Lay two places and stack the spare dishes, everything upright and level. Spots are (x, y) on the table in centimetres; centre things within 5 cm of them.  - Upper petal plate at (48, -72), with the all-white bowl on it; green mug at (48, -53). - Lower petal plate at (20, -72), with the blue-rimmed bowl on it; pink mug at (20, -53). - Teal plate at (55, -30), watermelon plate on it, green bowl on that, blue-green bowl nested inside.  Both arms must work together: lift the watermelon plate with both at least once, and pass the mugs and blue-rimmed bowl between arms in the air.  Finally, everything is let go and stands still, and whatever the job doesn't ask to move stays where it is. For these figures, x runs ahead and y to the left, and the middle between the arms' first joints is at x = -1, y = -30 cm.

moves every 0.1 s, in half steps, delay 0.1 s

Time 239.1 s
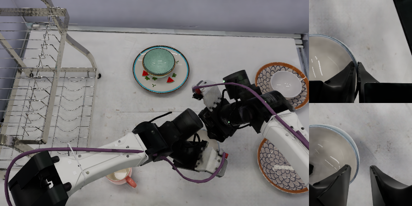C565 R542693316460589520565512575032 L533698290570568477464506407006

R492528493
R494526494
R495522492
R497516493
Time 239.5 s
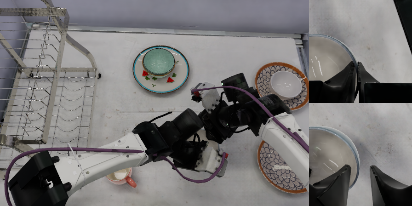C565 R541695316459589521565512575032 L533698290570568477464506407006

R497514493
R497512493
R496514491
R496514491
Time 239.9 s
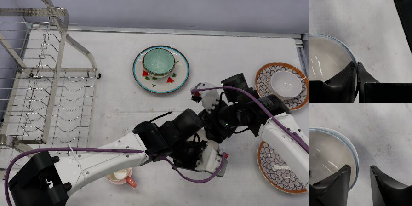C565 R541695316459589521565512575032 L533698290570568477464506407006

R498512492497502501480
R500506496499502502480
R500502500499500502485
hold
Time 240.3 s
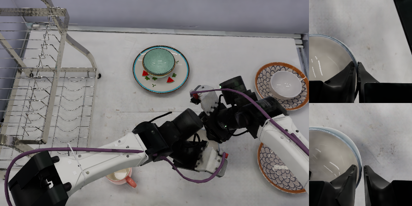C565 R541697315459589520565513575013 L533698290570568477464506407006

hold
hold
hold
R502498501500500500487
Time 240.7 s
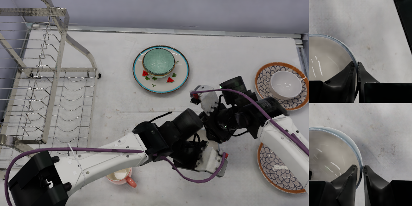C565 R541697315458589520565514575012 L533698290570568477464506407006

R502500501500500500487
R502500501501500498493
R502500501501498498495
R502500501501498498495
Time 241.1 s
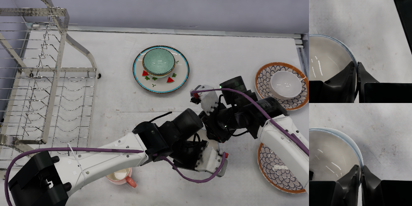C565 R540697315458589520566514574005 L533698290570568477464506407006

R503500502501498498495
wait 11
L498504499500500500527
L498506499500500500527
L497506498500500500523
R496500500498506503500 L497508498
R494500499498508503500 L495500497
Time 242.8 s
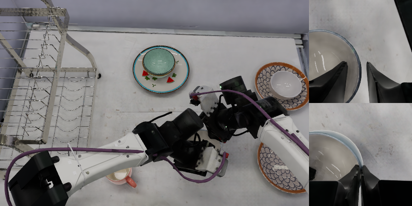C565 R541697315459589520562511577003 L534697290571567478464507407032

R494500499497508505500 L493492496
R508498498498508503497 L492468493
R524498498498508503497 L494446491
R551496496498506503497 L487434483497498505500
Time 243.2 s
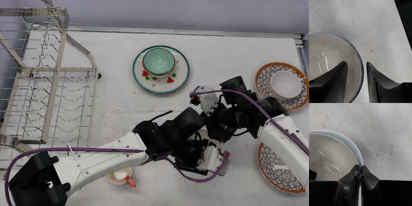C565 R541697315459589520563512576003 L535695291572566478464508407032

R576494490 L479434476494496506500
R572494481 L473452472492496509500
R575494473499492502497 L465478458491494511508
R571494468498488503497 L461500448488490512508
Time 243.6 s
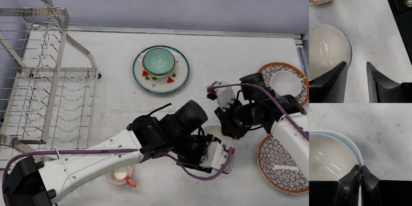C565 R553697317461589523569512571003 L536683289574564479464511407033

R578496468498488503497 L456512438488488512507
R558498470498490503497 L457522451487488513500
R556498469498488503497 L458536449488486512500
R557500467498486503497 L459550445489482510500
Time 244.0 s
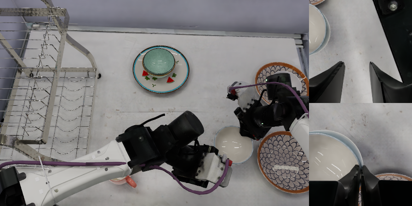C565 R566696317463590524570511571003 L532679281574564477464508407040

R571500468497488505497 L450564428487480511500
R557500471498490503497 L462548442490482508500
R553502474500488504497 L470538449491480504500
R551504477499486506497 L471540452492478502500
